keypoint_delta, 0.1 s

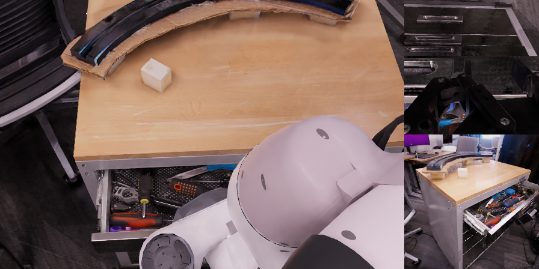R -41 951 332, 0 93 36, -100 3 -6, 49. Camera 871, 0 84 54, 100 0 0

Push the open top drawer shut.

R495509525490500505499497506
